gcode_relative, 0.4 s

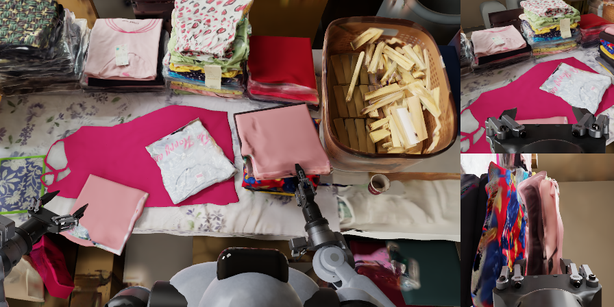R 437 -161 191, 96 29 -2, 2 0 100, 54. L 291 452 277, 75 -30 -58, -37 -93 0, 90. Camera -14 29 1248, 42 1 -91, 3 -100 1

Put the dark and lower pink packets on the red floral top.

T1 G91 G1 X1.4 Y-15.3 Z-22.2 A-1.1 B4.2 C0.2 S18.8
